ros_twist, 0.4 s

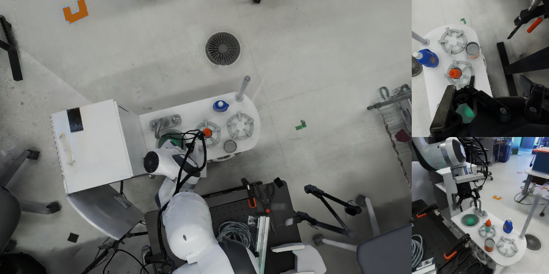R 492 48 254, -8 -44 -89, -99 17 1, 86. Camera 497 21 1503, 7 -1 -100, -19 -98 -1

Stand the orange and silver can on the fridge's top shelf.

twist: {linear: {x: 0.024, y: -0.071, z: -0.096}, angular: {x: -0.17, y: 0.02, z: 0.01}}
gripper: {position: 0.086}
